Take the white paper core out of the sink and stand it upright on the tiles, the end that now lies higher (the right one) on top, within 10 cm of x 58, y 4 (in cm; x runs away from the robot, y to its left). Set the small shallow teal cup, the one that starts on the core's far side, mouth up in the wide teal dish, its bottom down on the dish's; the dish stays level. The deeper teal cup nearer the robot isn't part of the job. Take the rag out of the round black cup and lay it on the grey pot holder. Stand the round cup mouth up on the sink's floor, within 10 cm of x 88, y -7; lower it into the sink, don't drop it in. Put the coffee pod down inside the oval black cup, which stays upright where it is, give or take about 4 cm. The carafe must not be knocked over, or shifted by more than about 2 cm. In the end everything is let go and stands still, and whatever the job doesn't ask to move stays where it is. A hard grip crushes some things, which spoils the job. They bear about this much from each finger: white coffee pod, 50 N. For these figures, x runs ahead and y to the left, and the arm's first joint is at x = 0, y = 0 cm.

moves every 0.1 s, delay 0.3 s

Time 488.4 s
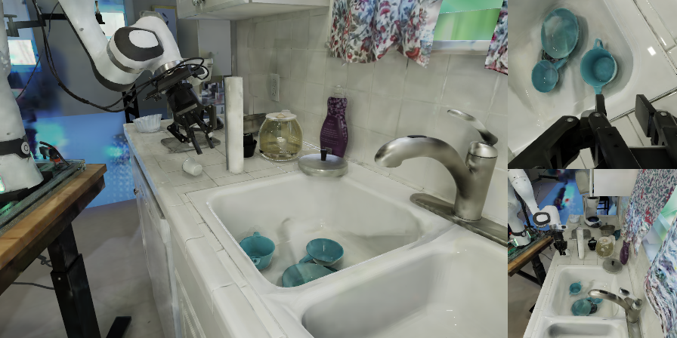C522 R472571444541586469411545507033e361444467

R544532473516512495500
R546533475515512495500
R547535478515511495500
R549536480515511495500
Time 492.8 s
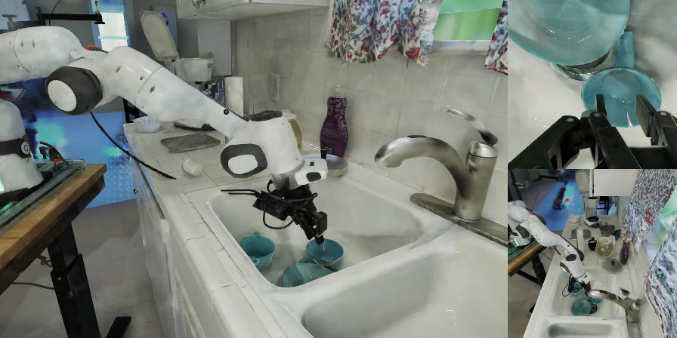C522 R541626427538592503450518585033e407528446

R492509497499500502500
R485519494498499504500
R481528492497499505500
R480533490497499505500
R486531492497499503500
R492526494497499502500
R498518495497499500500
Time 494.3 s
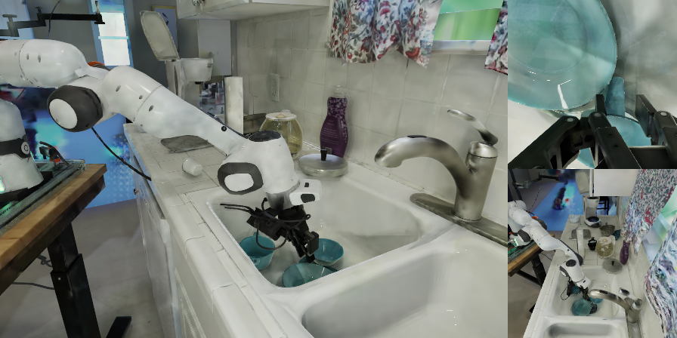C522 R536638425533594503450515585033e405538447

R500504499498498500479
R499504500499499500480
R498504500499499500480
R498504500500499500480
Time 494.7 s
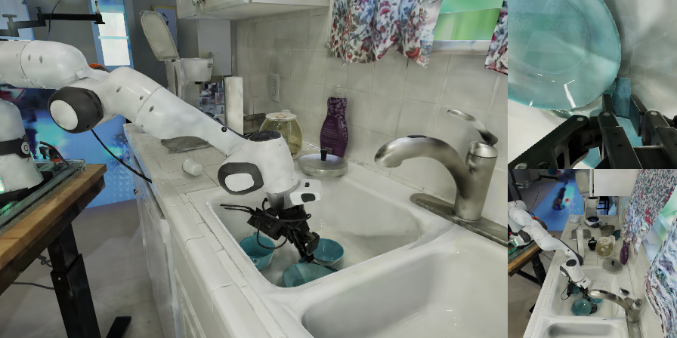C522 R536638425534594502449517584020e405539447

R498504500
R498504500
R498504500
R498504500
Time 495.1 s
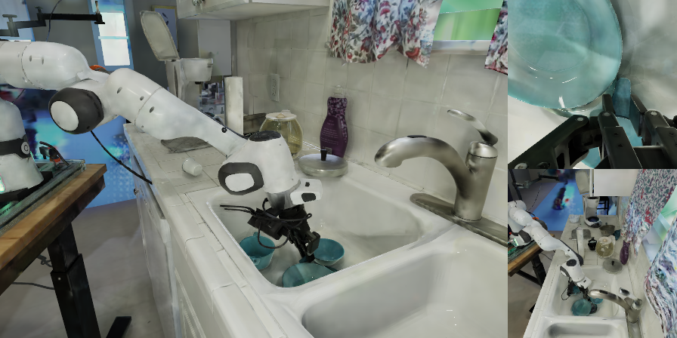C522 R537638425534594501448518584020e405540448

R498492503
R498479506
R498464507
R497449507
R498451504
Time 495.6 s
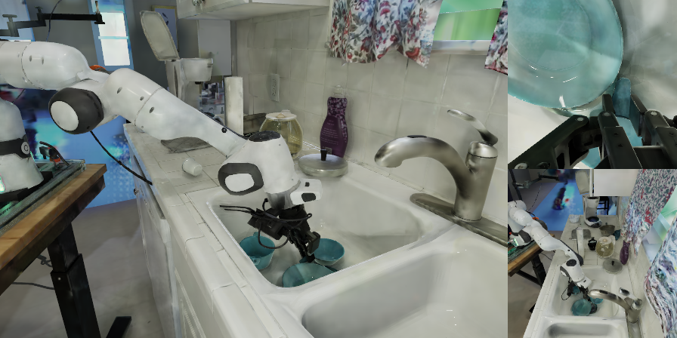C522 R537639425535594501448518584020e405539447

R496459501
R495471500500502502490
R495481500500503501490
R496484500501503501490
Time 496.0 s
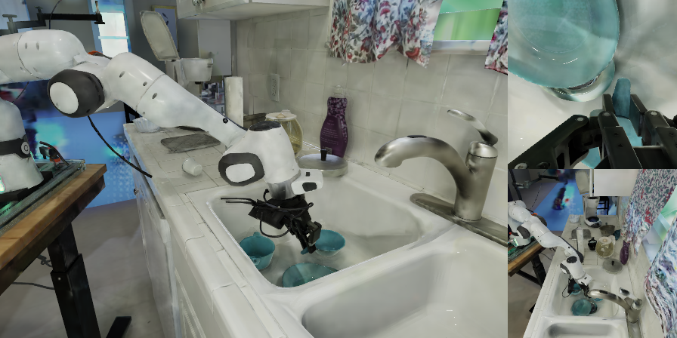C522 R538632427535594501447519583020e407530447

R499484501501503500490
R499484501
R498488502
R497494502
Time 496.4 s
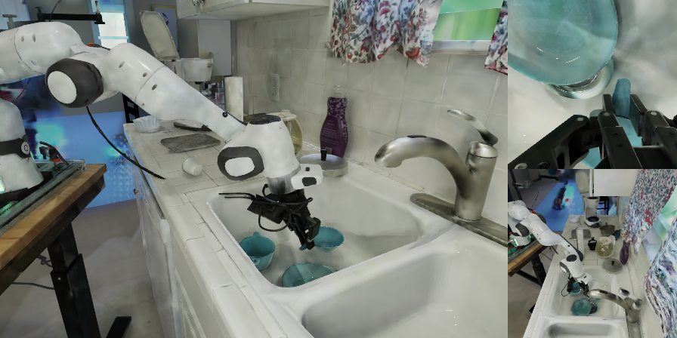C522 R536629426534594501447518583020e408524446

R497500502
R498503501
R500504501
R501503500
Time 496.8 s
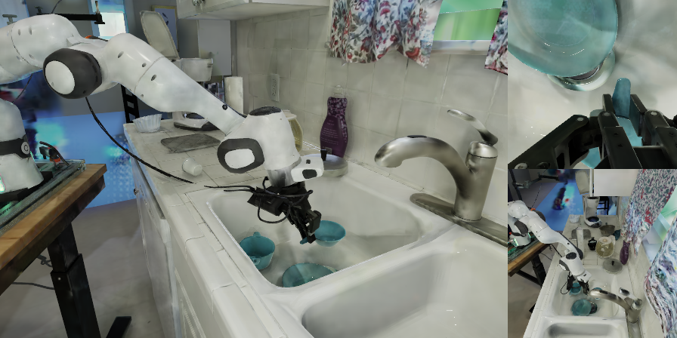C522 R536625427534594501449517584020e408520446

R503501500
R503500500
R503500500
R503500500
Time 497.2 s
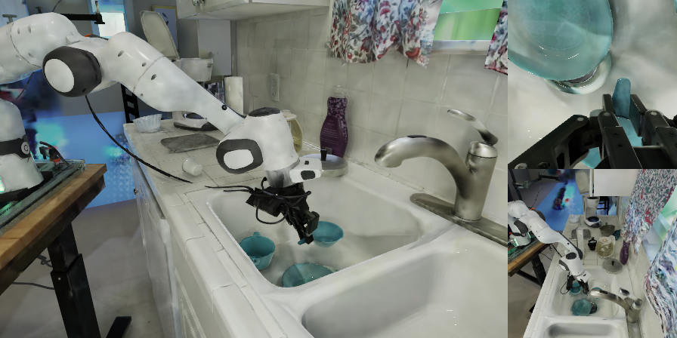C522 R535626427533594501449517584020e408519446

R503500499
R503500499
R502501499
R502502499
R501502500
R501502500
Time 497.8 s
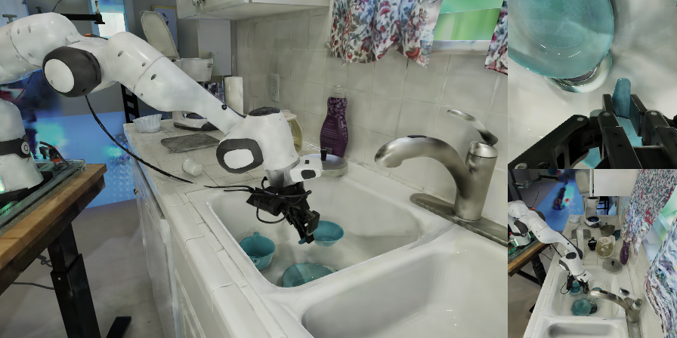C522 R536625427533594501448517584020e408519446

R501502500
hold
hold
hold
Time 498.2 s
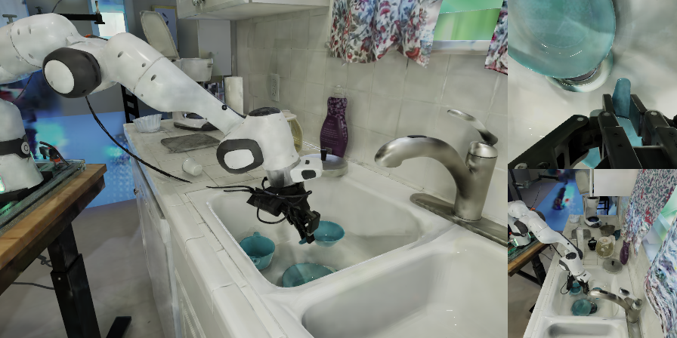C522 R536625427534594501448517584020e408519445

hold
hold
hold
R494500490497505503490
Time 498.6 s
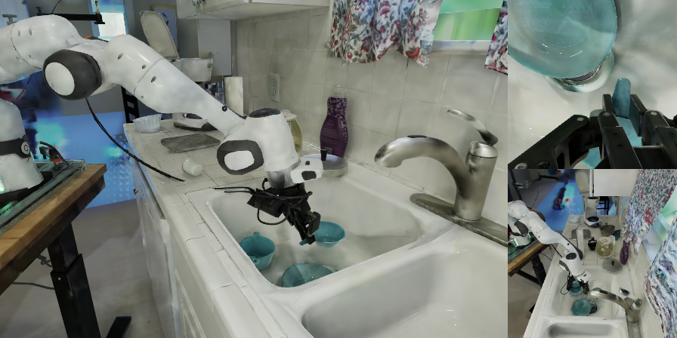C522 R537626427534594501449518584020e408520446

R489500480494510505490
R484499469491515507490
R482497464489518508490
R481494463489519508490
R481491463489519508490
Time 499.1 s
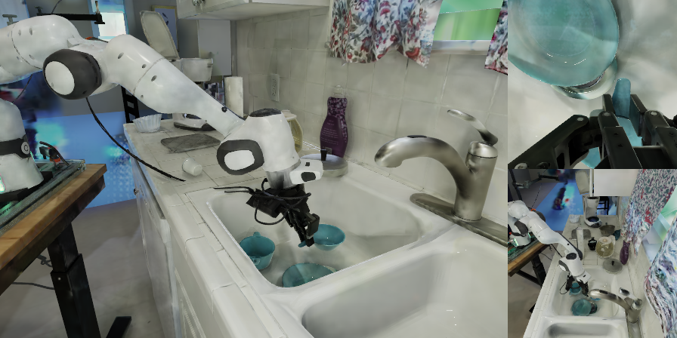C522 R535627423532595497453518586020e408520446

R480490463489518508490
R481489464489517508490
R486491473491513505490
R489497478493510504490
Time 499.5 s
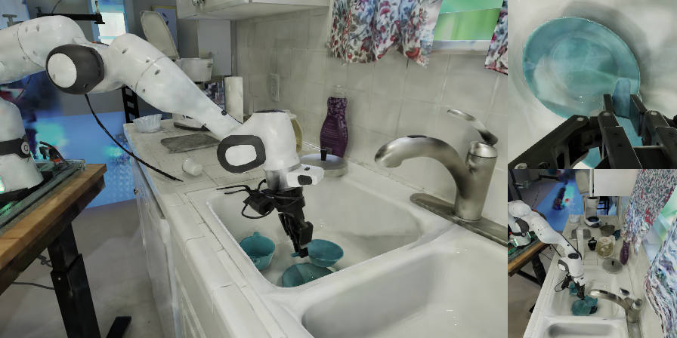C522 R530627413522596483468524592020e408521448

R490503483494509503490
R490507484494508503490
R494506489495505501490
R498507494496502500490
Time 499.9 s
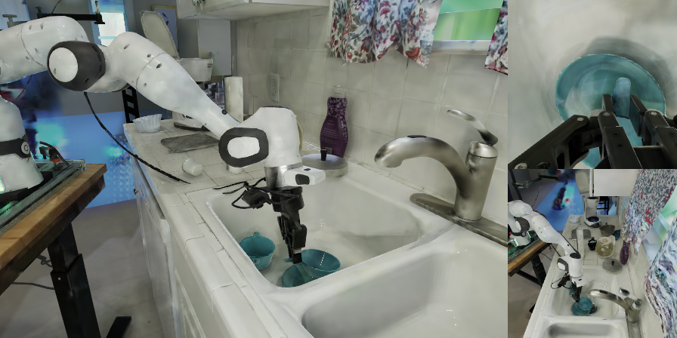C522 R525625405513596473479529594020e408521448

R500506498
R501506499
R502507499
R502507499
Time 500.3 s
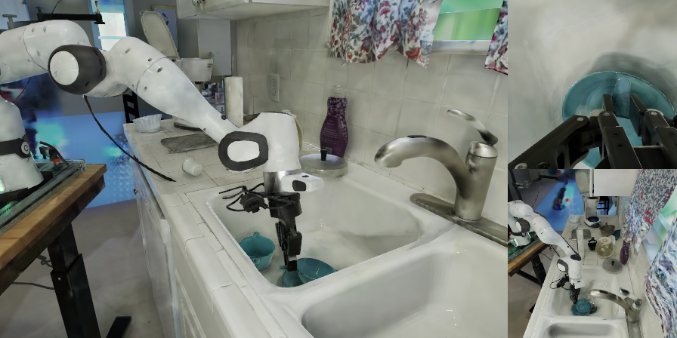C522 R522628402510595470484531594020e408523449

R503507498
R503506498
R503503498
R504500497
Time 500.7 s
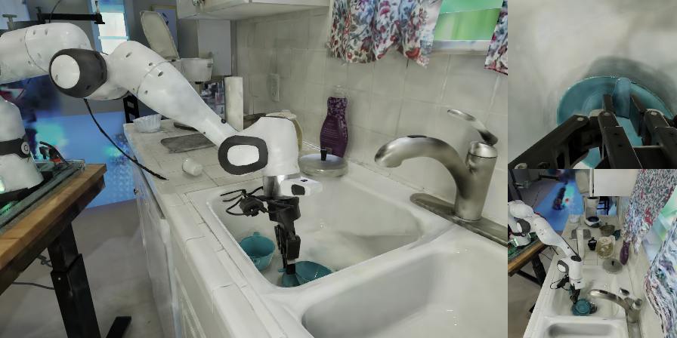C522 R521631402509595470484531594020e408525449

R504498497
R504497497
R503497497
R503498498
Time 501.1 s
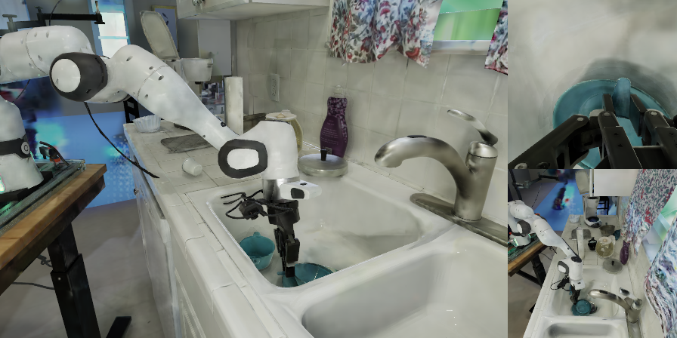C522 R521633403509595470484531594020e408527449

R502499500
hold
Re500503500
Re499503499
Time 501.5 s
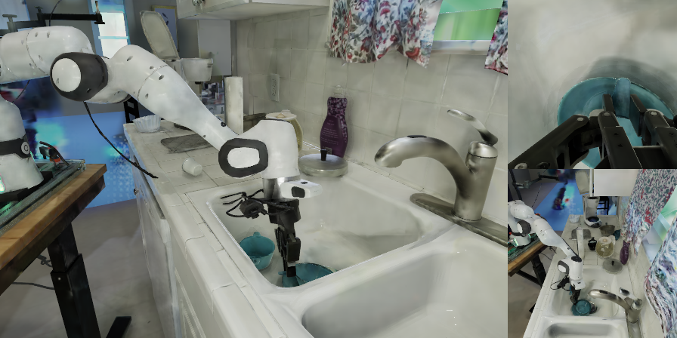C522 R522632402510594468484533593020e408527449

hold
hold
hold
R499500500501501501514
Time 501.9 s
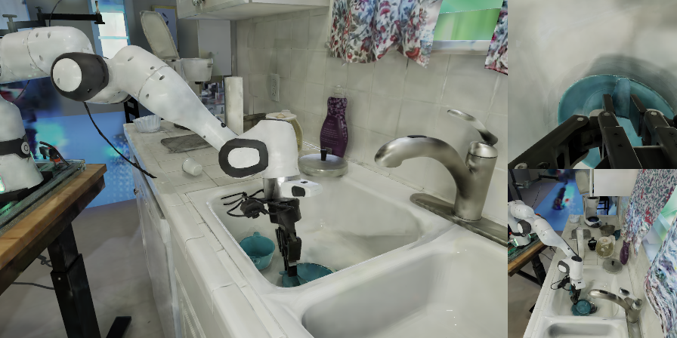C522 R522632402511594468484534593020e408527449

R499500500501501501514
R499500500501501501514
R499500500501501501507
hold
hold
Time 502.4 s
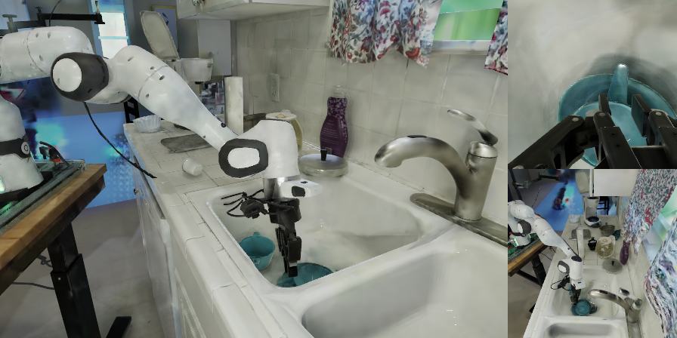C522 R522632402511594468484534593030e408527449

hold
hold
hold
hold
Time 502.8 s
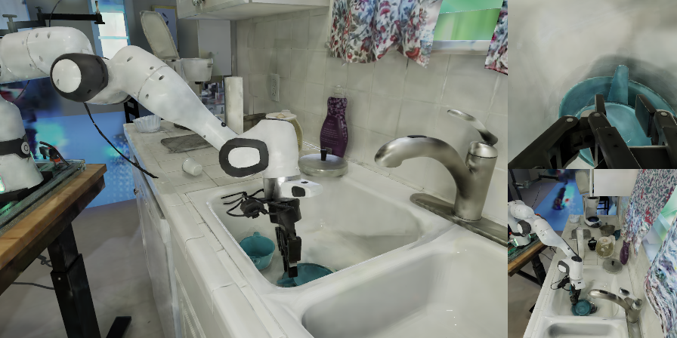C522 R522632402510594468485533593034e408528449

hold
R500486500
R499472500
R491460505
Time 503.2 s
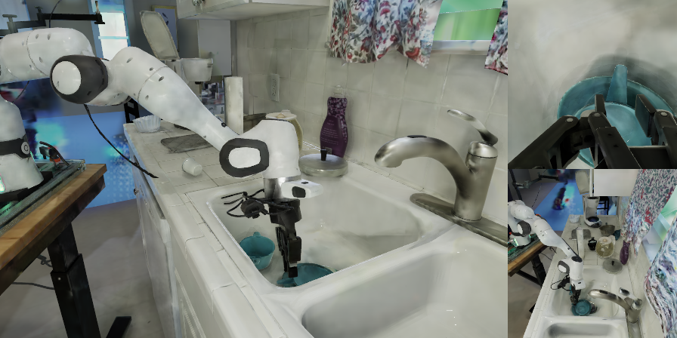C522 R522632402510594469485533593034e408528449

R480452510
R468453518
R457457524501499501500
R449461527
